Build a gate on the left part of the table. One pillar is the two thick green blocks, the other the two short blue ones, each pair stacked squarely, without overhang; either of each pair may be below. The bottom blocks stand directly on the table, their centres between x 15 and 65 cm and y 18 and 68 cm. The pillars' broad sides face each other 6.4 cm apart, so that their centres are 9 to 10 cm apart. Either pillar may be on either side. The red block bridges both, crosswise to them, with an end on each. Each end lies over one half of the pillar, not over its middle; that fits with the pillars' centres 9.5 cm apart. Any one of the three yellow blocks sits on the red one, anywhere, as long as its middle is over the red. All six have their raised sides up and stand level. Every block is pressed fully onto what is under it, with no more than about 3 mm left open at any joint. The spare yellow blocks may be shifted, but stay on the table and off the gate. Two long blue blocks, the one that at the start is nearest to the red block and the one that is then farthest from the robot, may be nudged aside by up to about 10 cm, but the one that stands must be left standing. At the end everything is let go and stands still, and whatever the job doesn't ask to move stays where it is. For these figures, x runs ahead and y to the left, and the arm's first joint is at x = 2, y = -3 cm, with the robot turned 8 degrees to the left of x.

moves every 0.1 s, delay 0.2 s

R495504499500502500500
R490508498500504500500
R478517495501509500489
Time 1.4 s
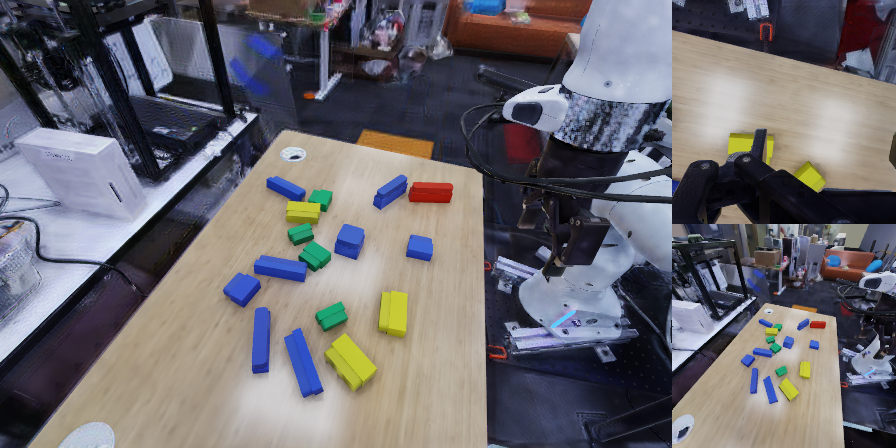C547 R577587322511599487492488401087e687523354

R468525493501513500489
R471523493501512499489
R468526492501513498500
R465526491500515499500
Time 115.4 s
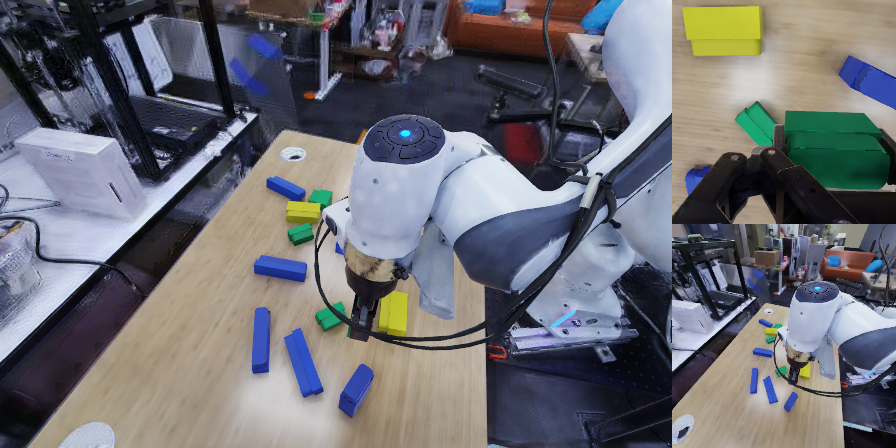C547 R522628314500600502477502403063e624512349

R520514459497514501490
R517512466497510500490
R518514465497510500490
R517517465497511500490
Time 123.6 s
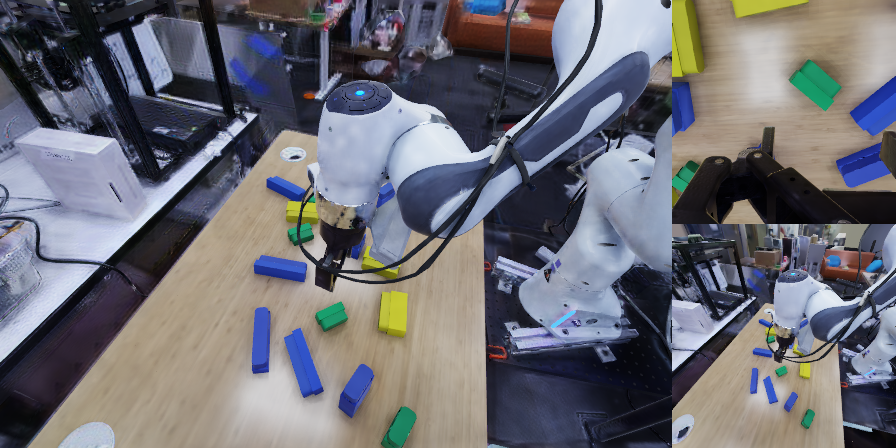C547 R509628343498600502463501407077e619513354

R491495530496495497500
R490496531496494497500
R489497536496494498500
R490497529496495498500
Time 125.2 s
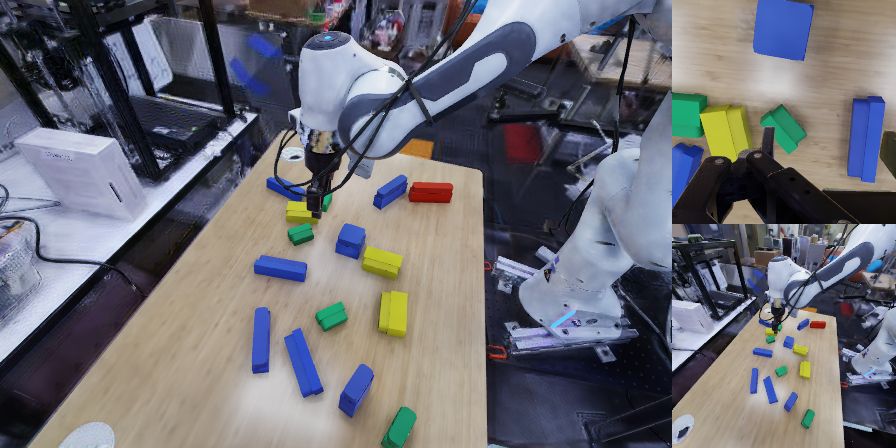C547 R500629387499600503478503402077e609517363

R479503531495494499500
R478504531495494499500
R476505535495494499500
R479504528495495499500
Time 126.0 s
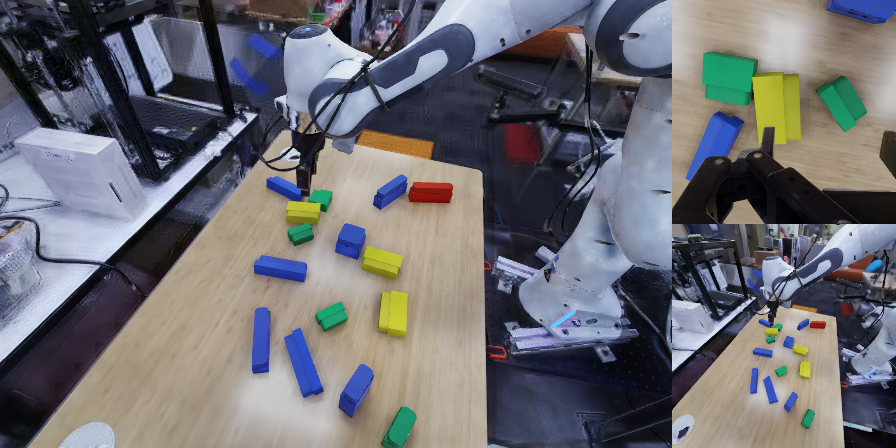C547 R491633410500600503488503401077e597525371

R478521530495494500500
R482518519495496500500
R485521510495497500500
R487521503496497501500
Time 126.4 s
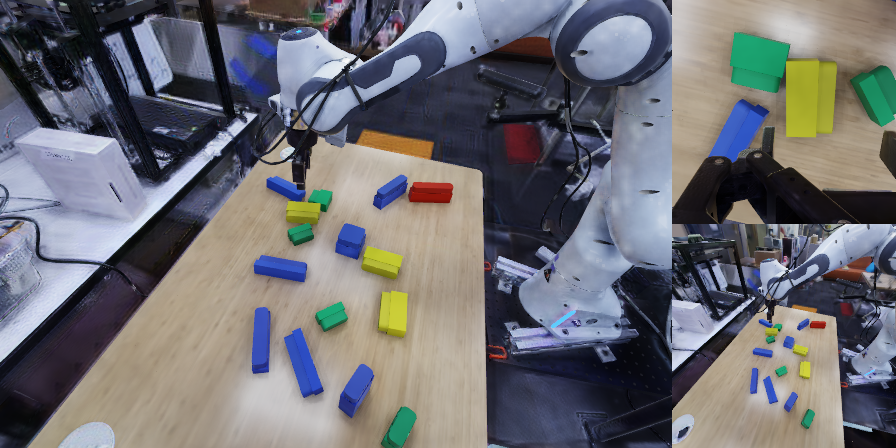C547 R487638420501600503492503400077e592529375

R489520499496497501500
R489514498496498502500
R490512498496498502500
R490510498496498502500
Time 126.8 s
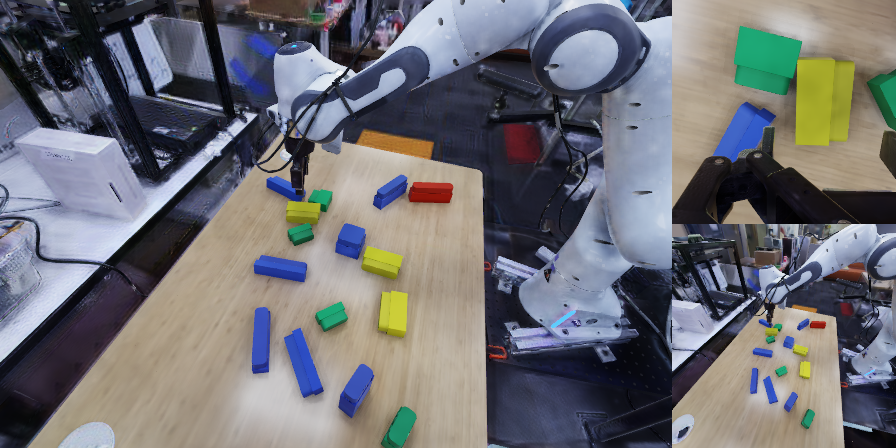C547 R486646422502600502493502400077e588534378

R490509498496498502500
R490509498496498503500
R490509498496498503500
R491506498496498503500
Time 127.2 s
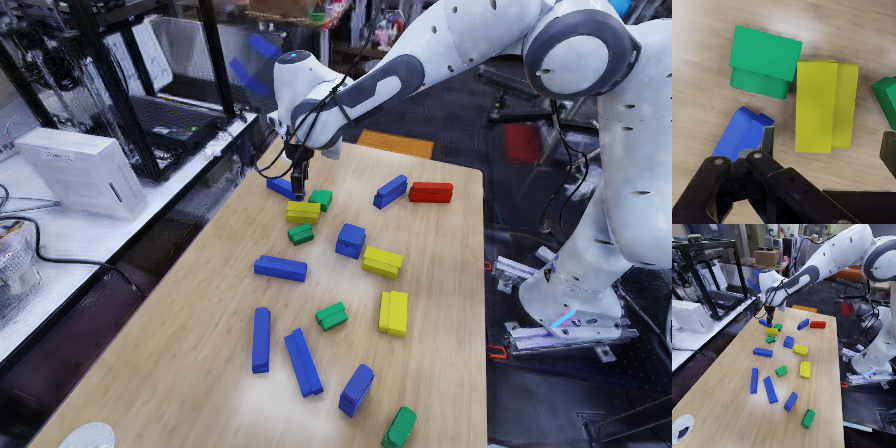C547 R486649422503600502493502400077e587535378

R492506498496499502500
R492506498496499502500
R492505498496499502500
R491504498497499503500
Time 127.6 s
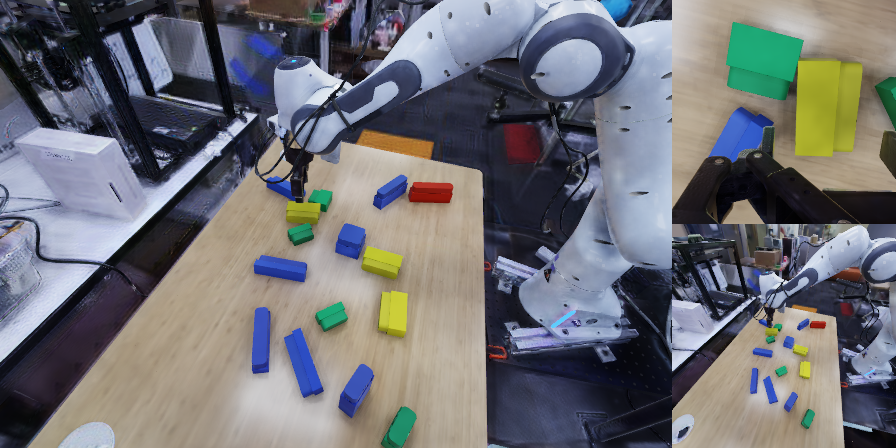C547 R486652422503600502494502400077e586536379

R491502498497499503500
R492500498497499502500
R493499497496499502500
R493498497496499502500
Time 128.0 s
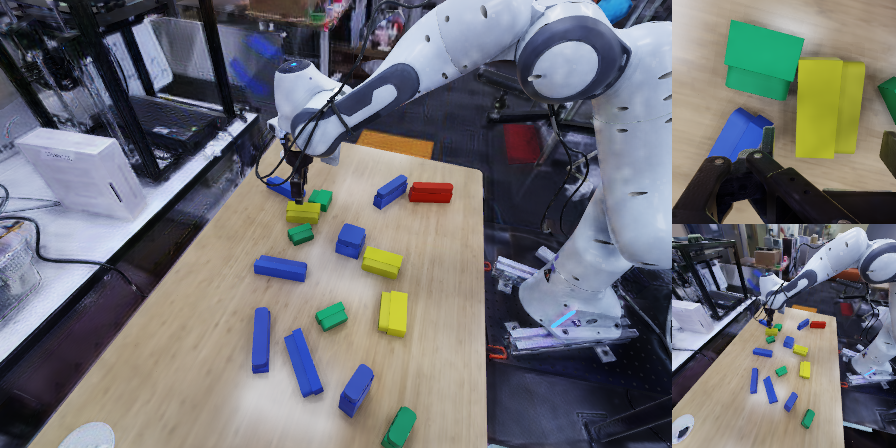C547 R485653422502600502494502400077e585537379

R493498497496499502500
R494498499497499502500
R495499500
R497500500
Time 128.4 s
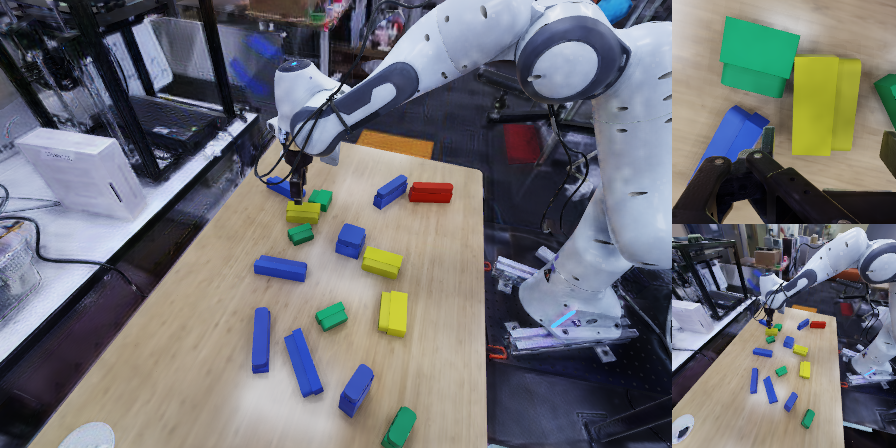C547 R484653421501600500494500400077e585537379

hold
hold
hold
hold
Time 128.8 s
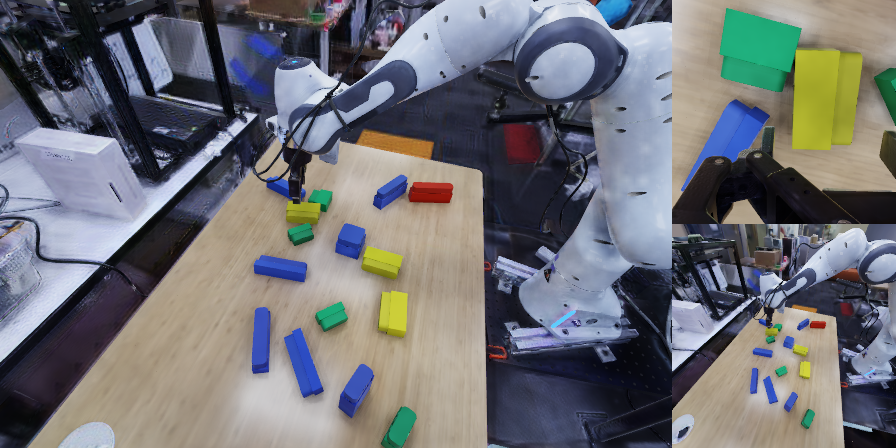C547 R484653422500600499494499400077e585537379

hold
hold
hold
hold
hold
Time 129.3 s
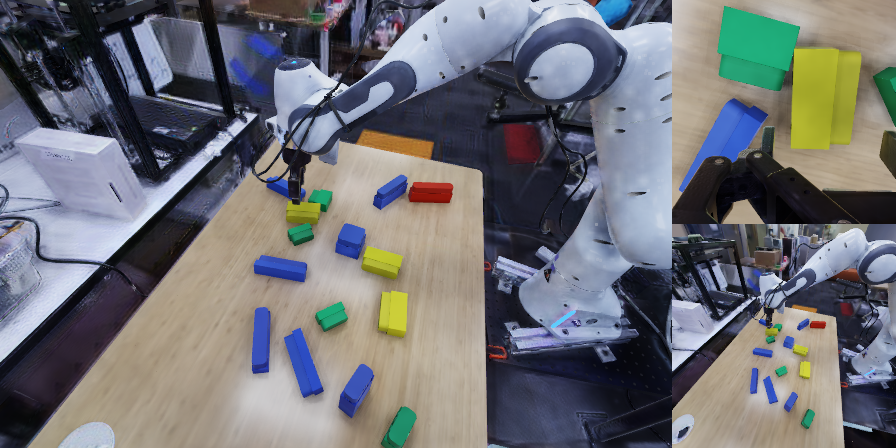C547 R483653422500600499495499400077e585538379

R502503500
R501507499
R502517499
R501526498
R501532498
R499532499
R499525499
R499520500
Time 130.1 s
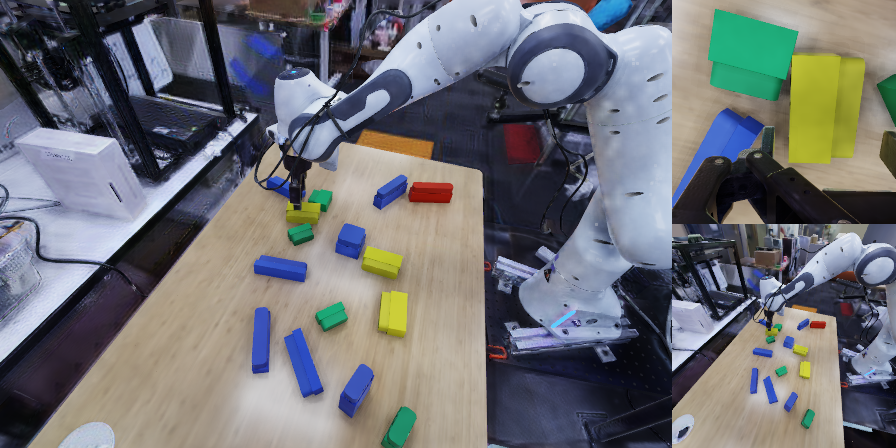C547 R484660421501600498495498400077e583540380

R499515500
R498512500
R498512500
R498512500
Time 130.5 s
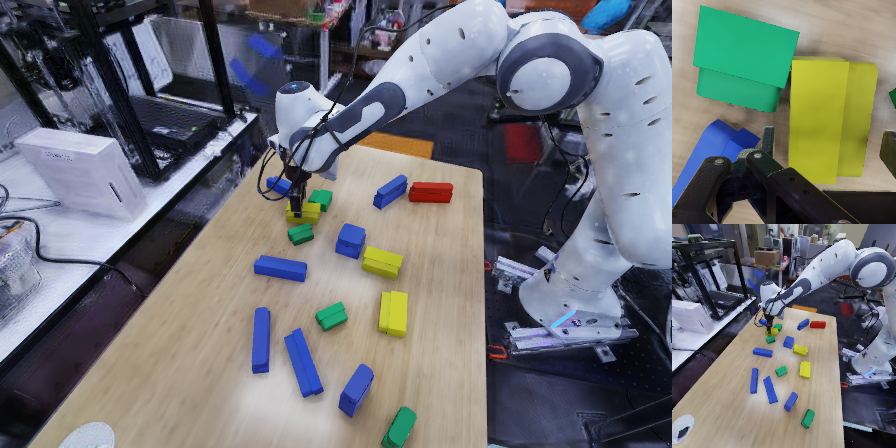C547 R484665421502600498495498400077e581543381

R498512500
R498510500
R498509500
R498508500
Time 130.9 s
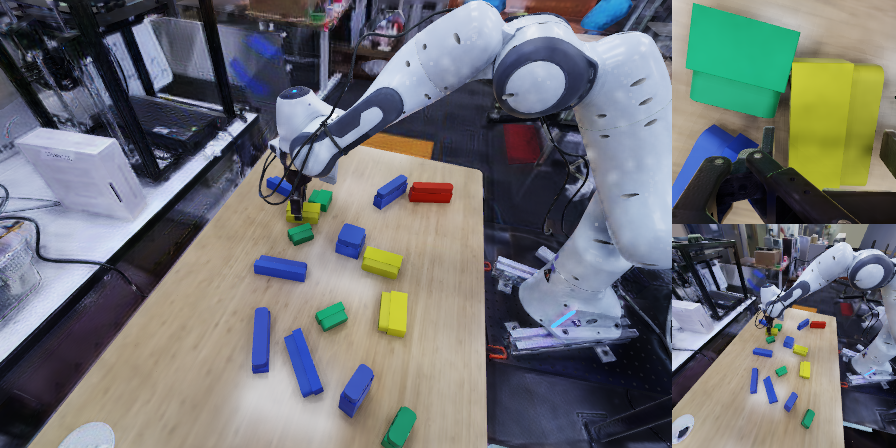C547 R484668421501600498495498400077e580544381

R498506500
R498505500
R498503501
R498502501
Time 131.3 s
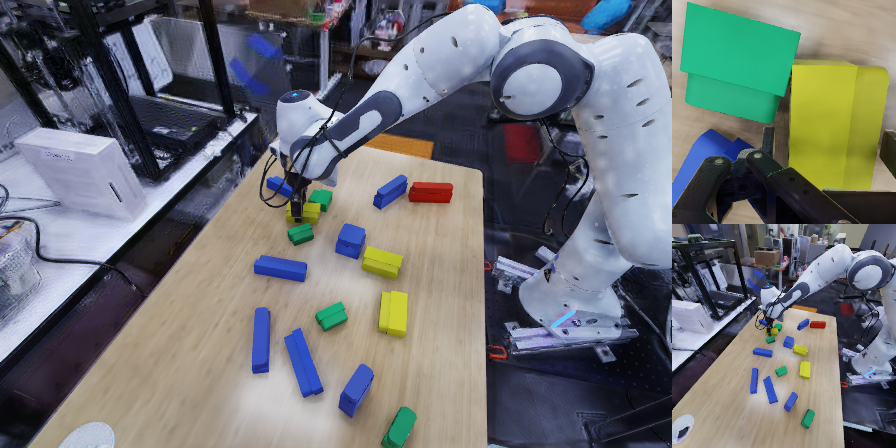C547 R484670421501600498495498400077e580545382

R499502500
hold
hold
R502501499
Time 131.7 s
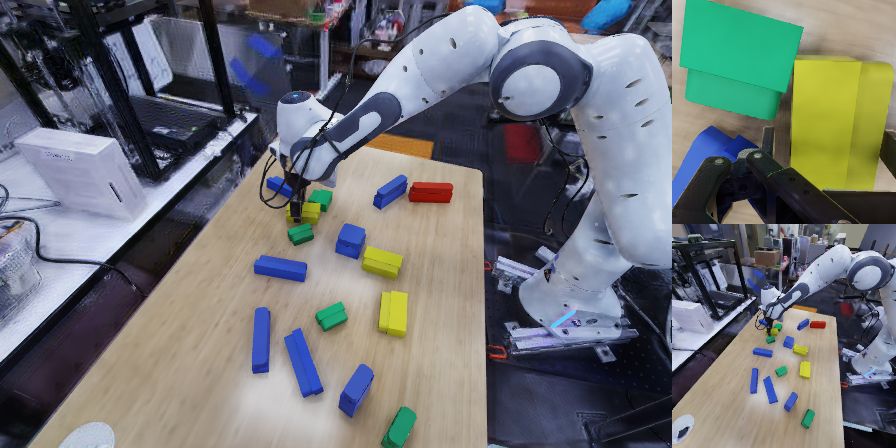C547 R483670421500600498495498400077e580545382

R502500499
R502500499
hold
hold
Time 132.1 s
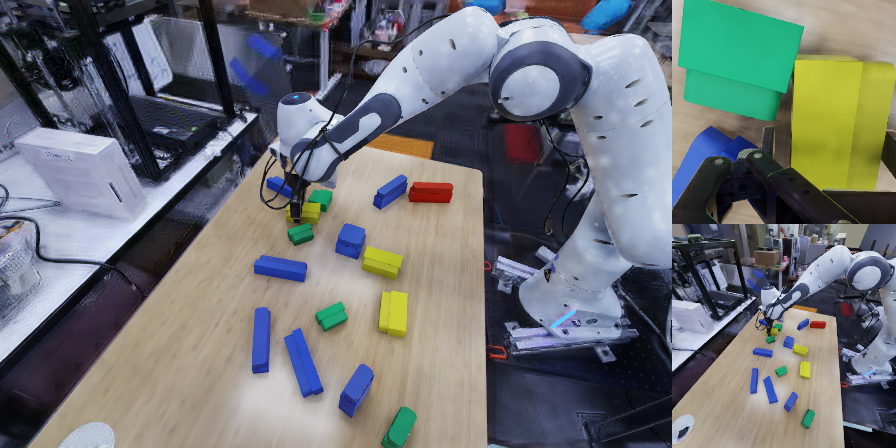C547 R484671421500600498495498400077e580545382

R501498500
R501498500
R501498500
R501498501
R501498501
R501498501
R501498501
R501498500
R501498500
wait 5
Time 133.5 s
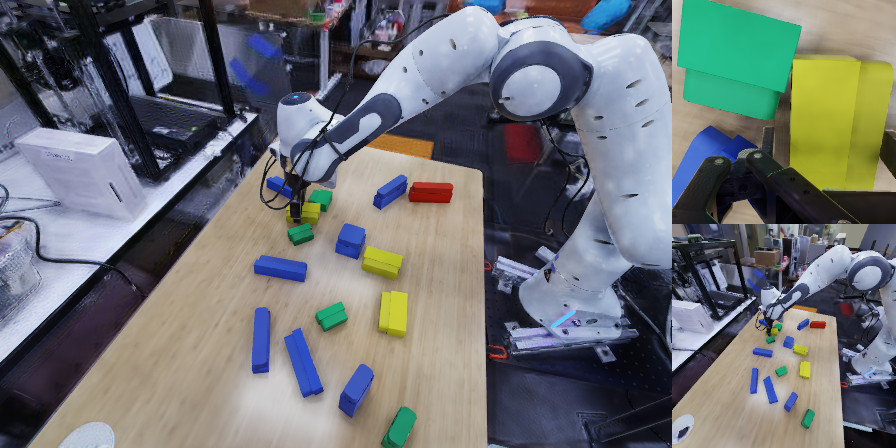C547 R484670421500600499494499400077e580545381

hold
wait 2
R500500500500499500460
R500500500500499500460
R500500500500499500460
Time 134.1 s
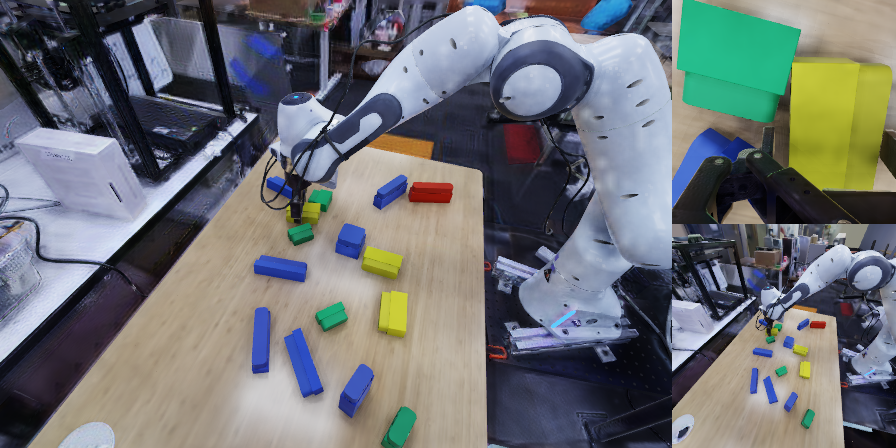C547 R484670421500600499494499400077e580545381

R500500500500499500460
R500500500500499499460
R500500500500499499460
R500500500500499500460
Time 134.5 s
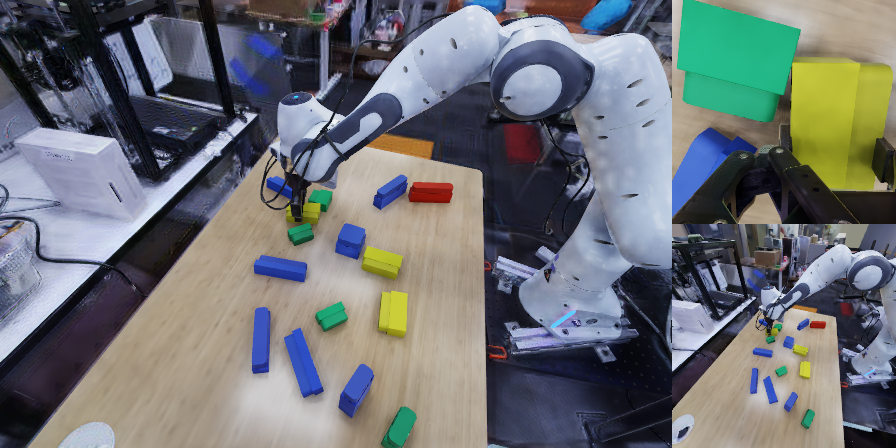C547 R484670421500600499494499400055e580545381

hold
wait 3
R500496501
R500491501
R500479501
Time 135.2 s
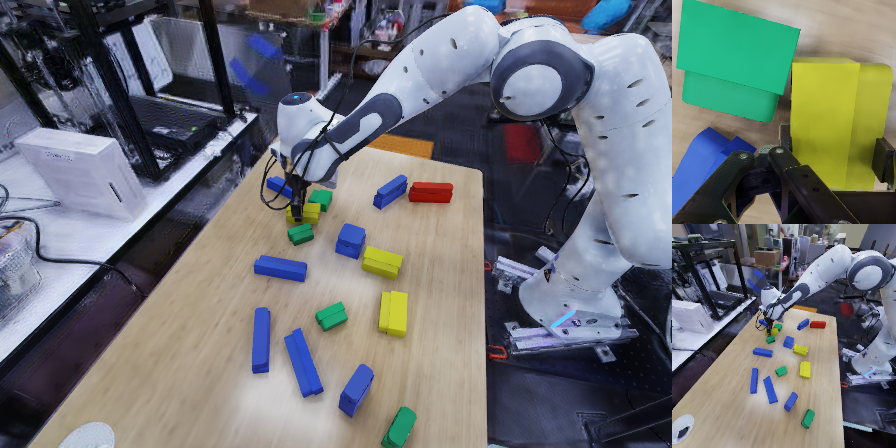C547 R484670421500600499495499400055e580545381

R501468500
R505457502
R508450504
R519451511
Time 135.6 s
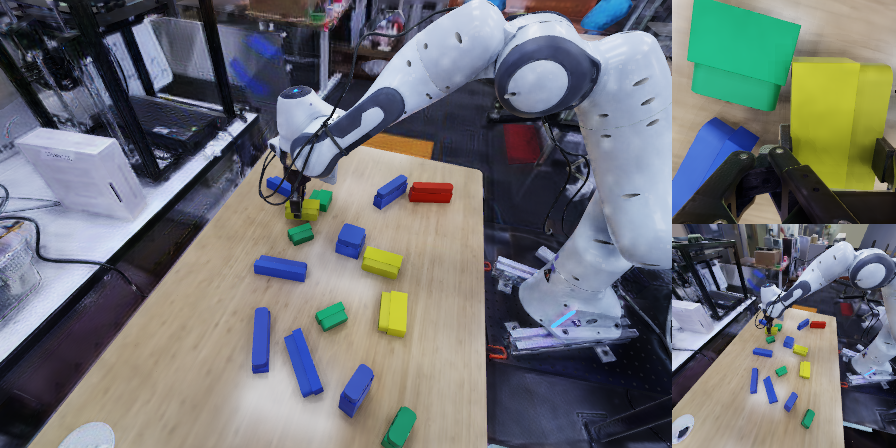C547 R483665421499600499495499400055e581542381

R530455517
R540468522
R546479524
R545487523
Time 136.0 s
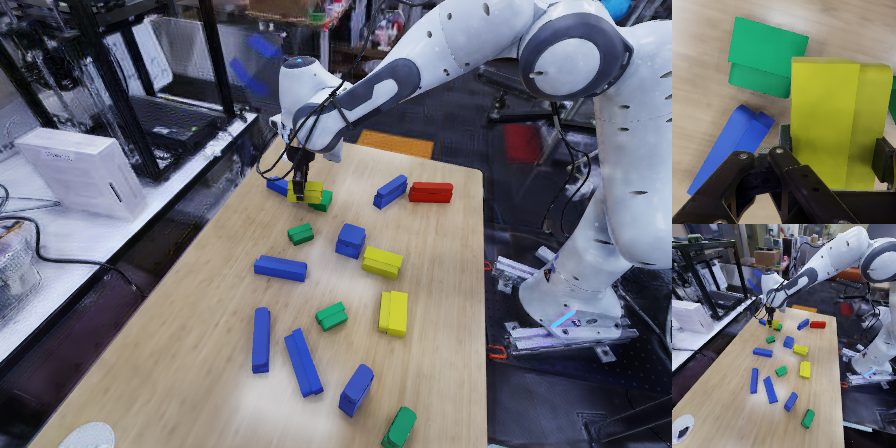C547 R488649425500600500496500400055e588535380

R545495522
R542500521
R540504521
R537510521
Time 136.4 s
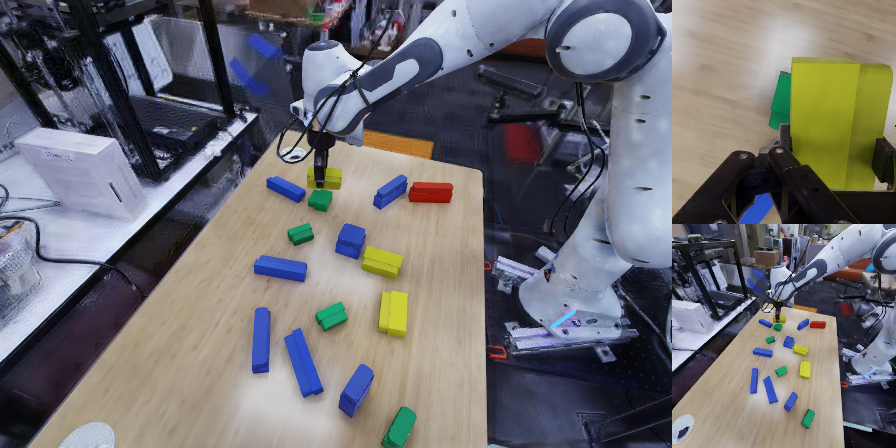C547 R502647433502600499496500400055e595529380

R536515521
R531516519499501503490
R527523517499502503490
R522526514499502503490
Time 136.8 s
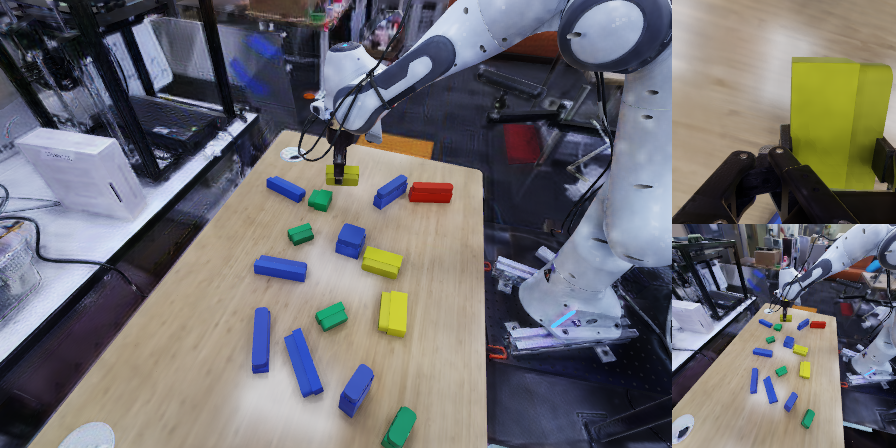C547 R514651441503600500496500400055e599527382

R513521509499502503490
R505524505499501503490
R498525504499501503490
R494527504499501503490
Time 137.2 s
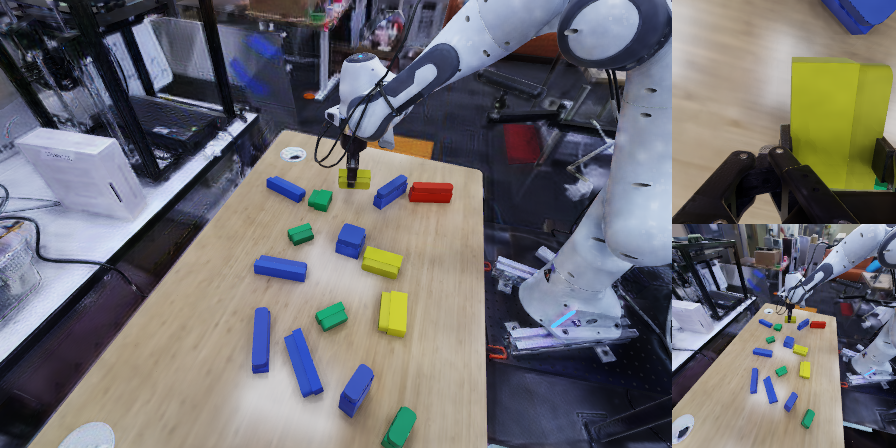C547 R521656444503600500496500400055e600527383

R493523504499501503490
R492522505499501503490
R492519505499502503490
R492517505499502503490
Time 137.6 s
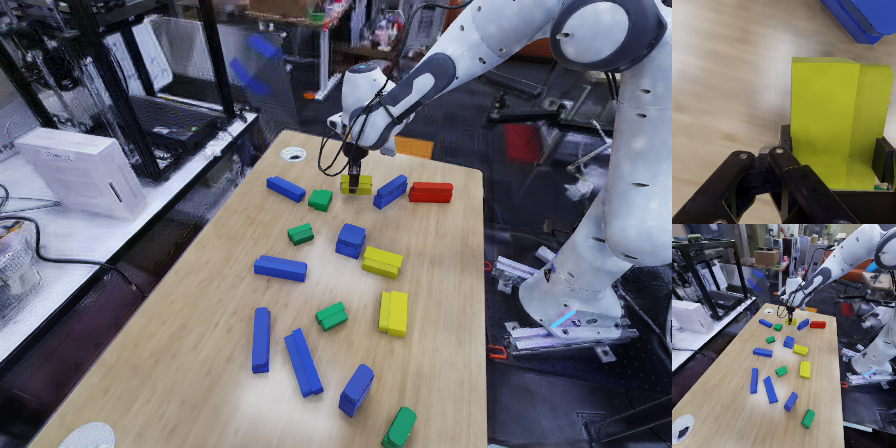C547 R522662444503600500496500400055e598528385

R492517504499502503490
R492516504499502503490
R491516505499502503490
R491516505499502503490
